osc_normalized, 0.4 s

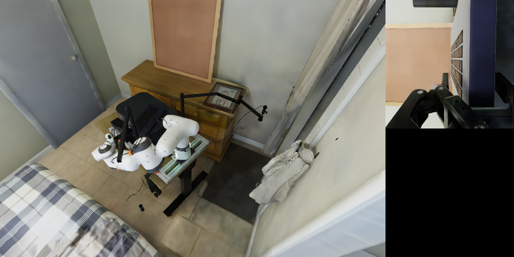R -369 -173 200, -5 100 -1, 1 -1 -100, 62. Camera 652 -603 1281, -46 51 -73, 74 67 0

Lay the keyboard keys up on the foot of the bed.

[0.006, 0.010, -0.007, -0.012, -0.006, -0.006, 0.49]
